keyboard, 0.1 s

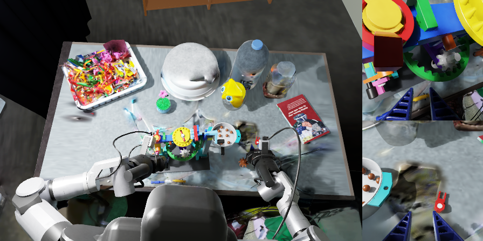R 373 1256 429, -4 56 82, 100 0 5, 29. L -44 1125 328, 47 74 47, 88 -39 -27, 24. Camera 1326, 2 91 40, 100 -2 0

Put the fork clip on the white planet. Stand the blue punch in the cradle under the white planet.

R> d6 f8 w3 e3 x1 L> a4 f2 s1 k2 q2 l1
